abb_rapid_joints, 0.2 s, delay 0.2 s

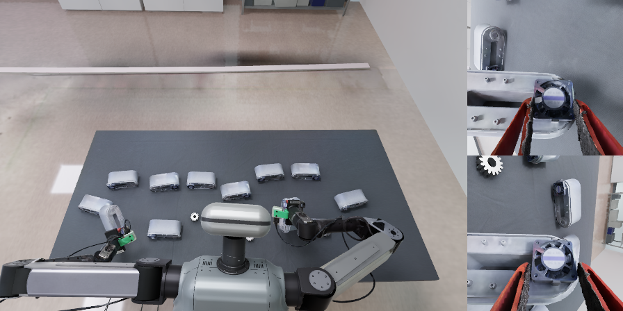R joints 24 118 -20 -64 -89 6, 363 -233 213, 70 15 -70, 71 -1 70, 38. L joints 24 77 -41 121 46 -45, 235 511 95, 70 10 -70, -64 -35 -69, 38. Camera -129 7 1303, 57 1 -82, 5 -100 2
T_ROB_R: MoveAbsJ [24.0,118.5,-20.5,-64.4,-89.5,5.6], vmax, fine, tool0;
T_ROB_R: g_MoveTo 38.4;
T_ROB_L: MoveAbsJ [23.6,76.8,-41.3,121.3,46.0,-45.5], vmax, fine, tool0;
T_ROB_L: g_MoveTo 38.4;

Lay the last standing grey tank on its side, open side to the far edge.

T_ROB_R: MoveAbsJ [25.3,121.7,-24.0,-60.7,-89.4,-12.3], vmax, fine, tool0;
T_ROB_R: g_MoveTo 0.0;
T_ROB_L: MoveAbsJ [23.4,75.4,-43.2,121.4,42.7,-29.9], vmax, fine, tool0;
T_ROB_L: g_MoveTo 0.0;
